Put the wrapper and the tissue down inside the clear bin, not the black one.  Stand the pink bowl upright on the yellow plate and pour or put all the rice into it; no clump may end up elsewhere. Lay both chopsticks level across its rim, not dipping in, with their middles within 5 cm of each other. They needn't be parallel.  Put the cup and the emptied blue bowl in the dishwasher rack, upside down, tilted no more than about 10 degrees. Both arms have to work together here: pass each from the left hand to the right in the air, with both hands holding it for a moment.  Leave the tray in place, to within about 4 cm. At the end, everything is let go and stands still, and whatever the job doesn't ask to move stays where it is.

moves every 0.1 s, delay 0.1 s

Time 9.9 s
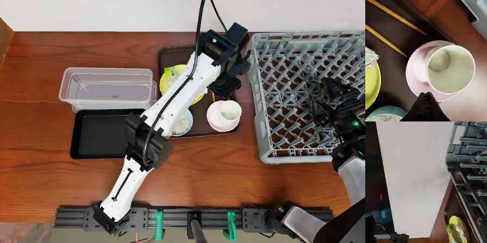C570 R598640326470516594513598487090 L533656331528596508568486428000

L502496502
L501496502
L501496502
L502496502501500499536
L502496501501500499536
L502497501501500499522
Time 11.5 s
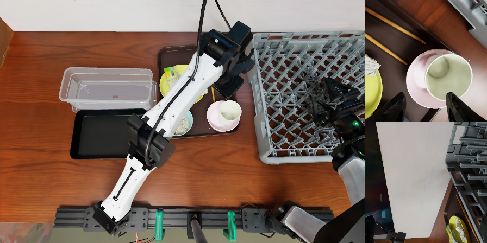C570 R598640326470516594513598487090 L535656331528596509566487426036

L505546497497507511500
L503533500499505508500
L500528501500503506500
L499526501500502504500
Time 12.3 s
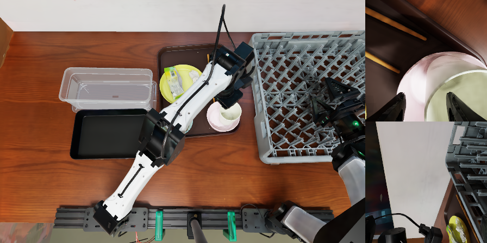C570 R598640326470516594513598487090 L537675330519598502563490423036

L499506498
L499505498
L499505498
L499502498
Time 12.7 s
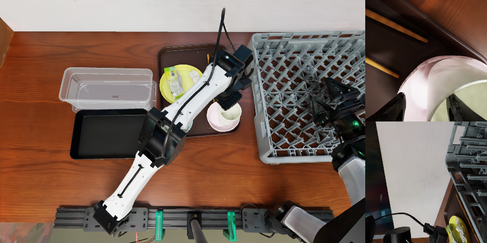C570 R598640326470516594513598487090 L537679330518598502563490423036

L499499498
L499496498
L499495498
L500495499
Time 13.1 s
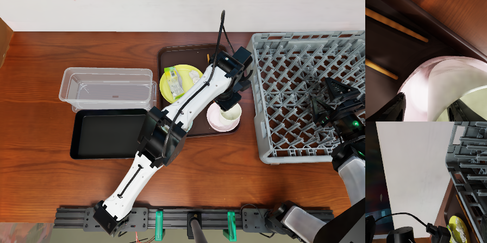C570 R598640326470516594513598487090 L536680330518598502563490423036

L500495499
L500496499
L499497499
L499498500
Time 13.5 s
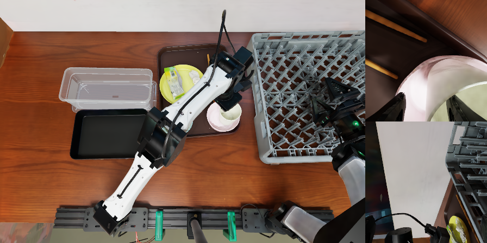C570 R598640326470516594513598487090 L537679330518598503562491422036

hold
L499502500
L499502500
L500502499
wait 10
L499501500500500500464
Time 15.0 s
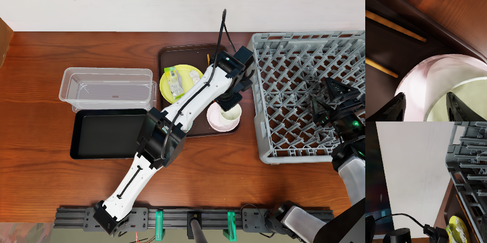C570 R598639326470516594513598487090 L537678330518598503561491421036

L499501500500500500464
L500500501500500499487
L501499501500500499495
L501499501500500499495
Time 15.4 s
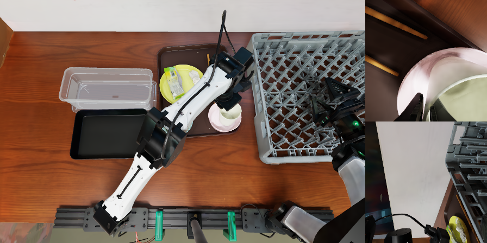C570 R598640326470516594513598487090 L536679330517599503561492421006

L501499501500500499495
L502492502
L503485503
L506474506502500497495
L508475508503500496495
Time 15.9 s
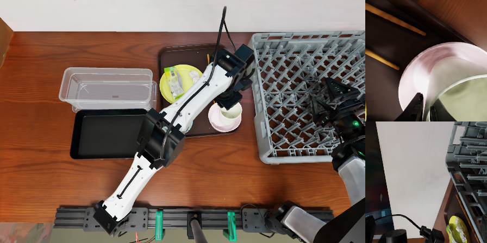C570 R598639326470516594513598487090 L536673329517598504561492421006

L505477505503499496495
L504476505505499494495
L502479503504499494495
L502472506503495489495
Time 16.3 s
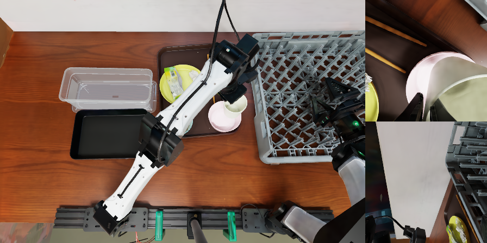C570 R598639326470516594513598487090 L538666332522597509561493421006

L505465511503491483495
L506472515499486480495
L502482517495483480495
L501491518492482480495
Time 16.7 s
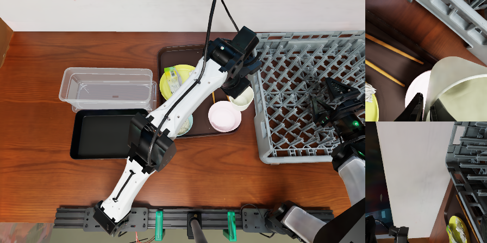C570 R598639326470516594513598487090 L542658335537591517565488425006

L501494516491482479495
L501491514490482478495
L500487513490483478495
L499485512490484477495
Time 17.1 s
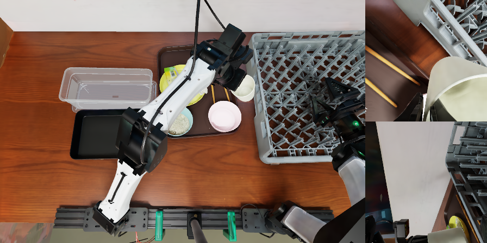C570 R598639326470516594513598487090 L543658342552583521572470437006

L498486511489484477495
R493500499500497502500 L494487509488485477495
R486500498500494505500 L493487508487486476495
R474500497500488509500 L489487505486488476495
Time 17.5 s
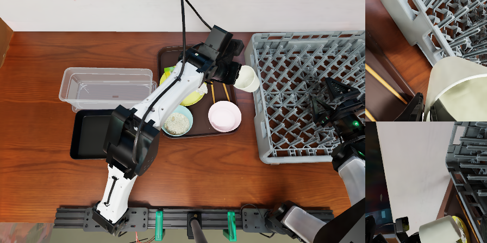C570 R598639326470516594514598488090 L544656347567569527571450450006

R463502495499483513500 L487487502486489475495
R452506493497479516500 L485487497486491475495
R446510491495476519500 L483487494485492475495
R443512489494475520500 L480487489484495475495
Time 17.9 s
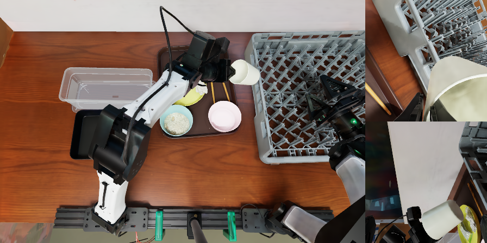C570 R590636326457509590509599495090 L541654349580552531560430462006

R443513487492475520500 L478488486483496476495
R455514488490480517500 L482491488485498482495
R456514487489481515500 L482491483486500484495
R454512487491481512500 L480489480488501483495
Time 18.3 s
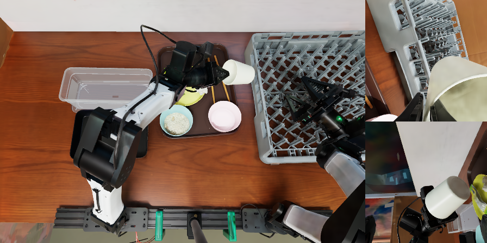C570 R577635325438502578498600496090 L535652346588536531544414473006

R453512487491482511500 L478489479489502484495
R453513486490482510500 L476490477488503484495
R452513485490482508500 L475492474488504485495
R452513485491482507500 L475493471487504485495
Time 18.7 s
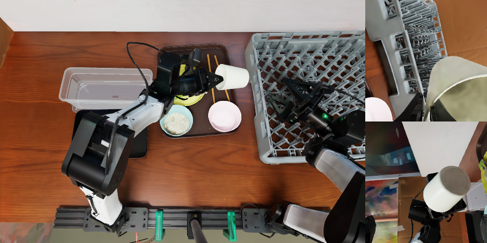C570 R563635323425499566493600494090 L529650339594521528528406478006

R466512487492488505500 L482494480488503490495
R470512488491489505500 L484495482489504491495
R471511489492490504500 L484494483492503491495
R470511489493489503500 L483495483492503492495
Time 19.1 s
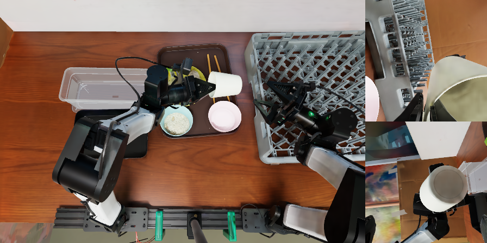C570 R552636321417498555491599491090 L524648331596511524515402484006

R474510490494491503500 L485497486491503494495
R480509491495493502500 L489497491493502495495
R483509492494494502500 L490497493495502496495
R485509492494495502500 L490497494495501496495
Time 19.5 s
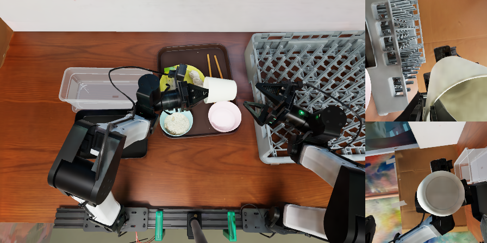C570 R546636319412497548491599489090 L521647326598506521508401489006

R485509493494495502500 L490497495496501497495
R486509493494495502500 L490497495496501497495
R486509493495495502500 L491496496497501497495
R486508494495495502500 L491497496497500497495
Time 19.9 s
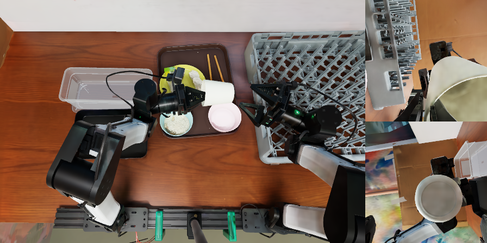C570 R543636318411497545491599488090 L519647324598503520505400492006

R488508494495496502500 L492497498497500498495
R491507495495497501500 L493498500
R494506495495498501500 L494498502
R495506495496498501500 L495498503
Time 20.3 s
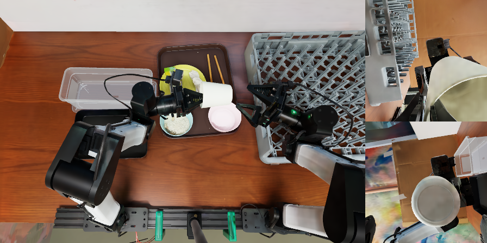C570 R541637318410497543491599487090 L518647322598502519503400494006

R495504495497498501500 L495498503
R494505495497498501500 L495498503
R495505496497498501500 L496498502
R497505496497499500500 L498498501
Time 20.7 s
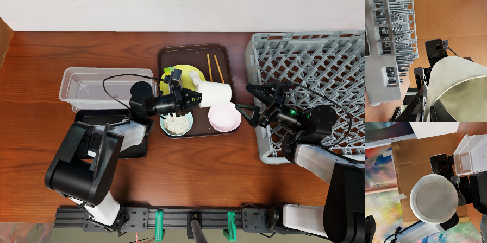C570 R540637318409497542490599486090 L517646322598501519503400494006

R499505497
R499503498
hold
hold
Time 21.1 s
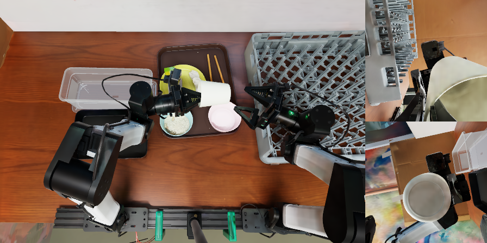C570 R539639317409498542490598482090 L517646323598501519502400494006

hold
hold
R500498499
R500498499
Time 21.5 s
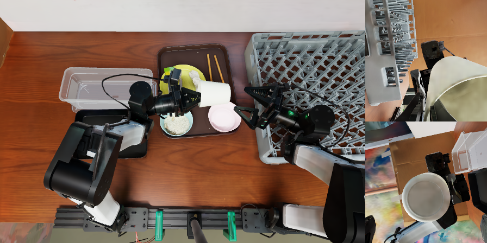C570 R539639317409498541490598483090 L517646323598501519502400494006

hold
hold
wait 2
R492499501
R483498502
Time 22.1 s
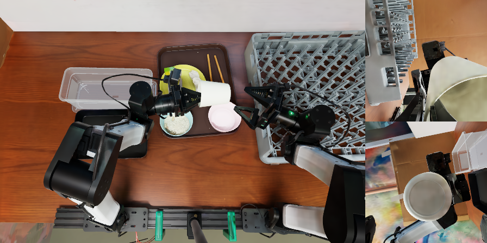C570 R539638317409498541491598483090 L517646323598501519502400494006

R477496505502501500500
R479495510503504500500
R487496512502505500500
R490495514502506500500
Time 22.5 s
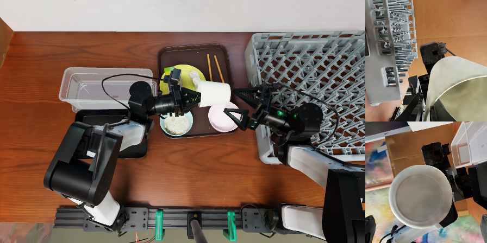C570 R531639316407499538491598481090 L517646323598501519502400494006

R491493515503505500500
R491492515504504500500
R495491515504504500500
R496493516503504501500
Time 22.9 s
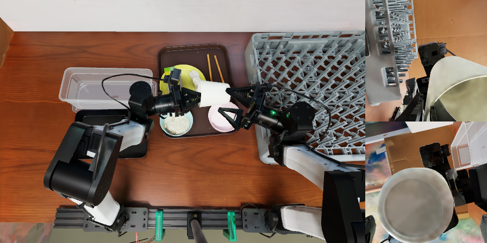C570 R527639316408499539492598482090 L517646323598501519502400494006

R495494516502504501500
R494495516502503501500
R494494516502503500500
R495495515501503500500
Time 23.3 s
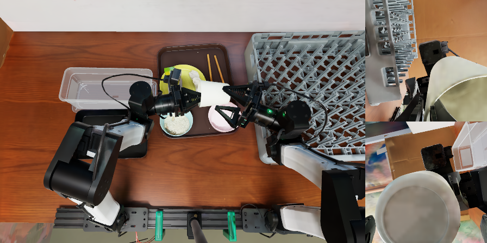C570 R525639318408499539491598482090 L517646323598501519502400494006

R498495514502503500500
R500495512502503501500
R501496512502503501500
R501496512502503501500
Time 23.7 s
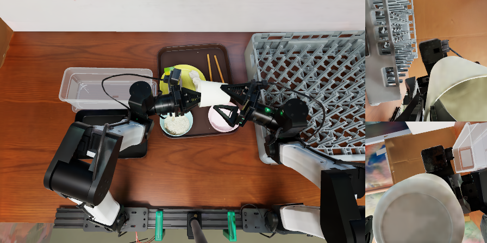C570 R524638318408499540491598483090 L517646323598501519502400494006

R501496511
R500496508
R500497505
R500499503
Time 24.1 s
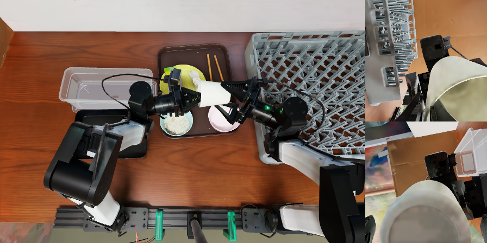C570 R524638321409498542491598484090 L517646323598501519502400494006

hold
hold
hold
hold
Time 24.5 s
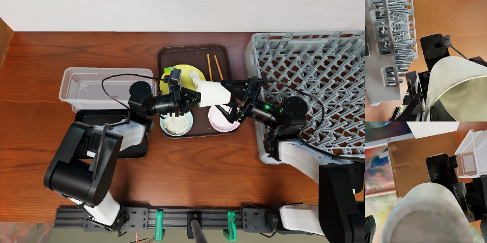C570 R524638321409498542490598484090 L517646323598501519502400494006

R500500500500500500461
R500500500500500499461
R500500500500500499482
R501499500500500499488
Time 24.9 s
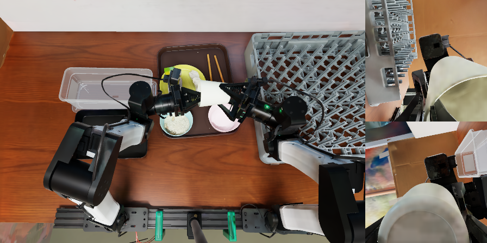C570 R524638321409498542490598484064 L516646323598501520502400494006

R501499499501500500488
R501499499501500500488
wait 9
L501501500500500500525
L501501500500500500525
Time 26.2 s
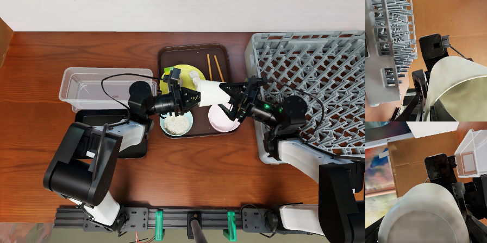C570 R523637322409498542490598484064 L516646323598501520502400494009

L501501500500500500517
hold
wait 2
L490499500
L479497500
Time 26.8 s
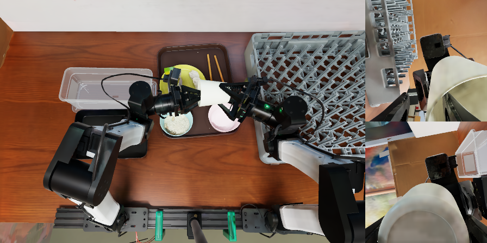C570 R523637321409498542490598485064 L516646323598501520502400493029

R512502499 L474499511497498502500
R524503500 L473500519495496504500
R535504500500503498490 L486500530496494506500
R538505498499505496490 L498494539501493507500
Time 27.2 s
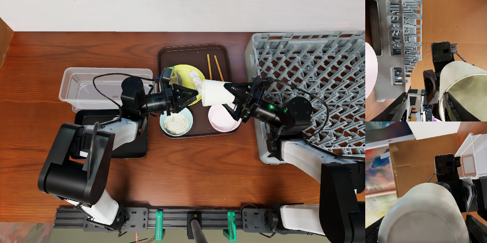C570 R528638322410498544490598485064 L509650327597507523507400505029

R538505496500507495490 L505495544502492508500
R525501496503504495490 L503498534504493506500
R523501496504506494490 L504508535501492508500
R525503496503510492490 L505515539496491510500
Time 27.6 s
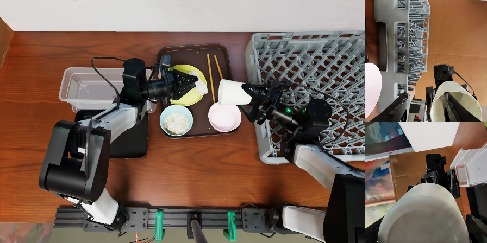C570 R539639321414502551493598484064 L510648337595515528514401508029

R528502498504512491490 L507513542497490511500
R534501499506515487490 L508513543498490514500
R541503501506518485490 L507516543496490517500
R547503501507521482490 L505518541496491520500
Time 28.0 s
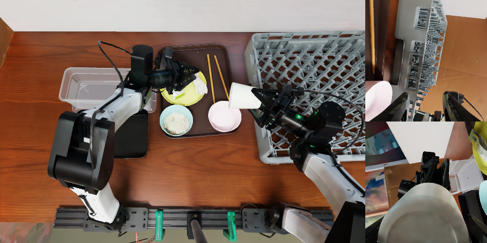C570 R548640319421510560499598482064 L511653348589531533525405520029

R548503502507521480490 L503518537497492522500
R549504502505520479490 L501518529498495523500
R550502503504519477490 L499517525499496524500
R550498504504518475490 L496518518499499524500
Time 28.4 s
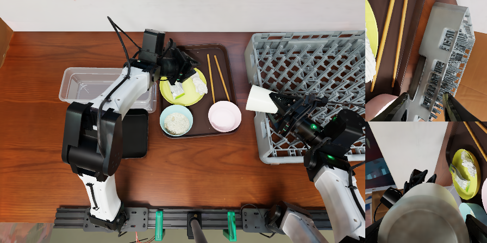C570 R562644317438523575511597479064 L512658356578554532544417533029

R551491506504516473490 L493519513498500524500
R552490506502515472490 L491519508498502524500
R553491505500514472490 L490519505498503524500
R554492504497512472490 L490519502498504523500
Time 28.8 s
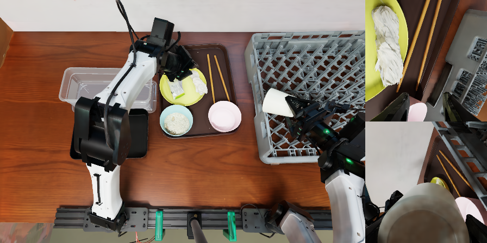C570 R576646316458538583527592472064 L509663357562574525563434540029

R555492503495511472490 L490518501498505522500
R555493503493509471490 L490517501498504520500
R555497502490508472490 L491516502499504517500
R555499501488506473490 L493514502499503514500
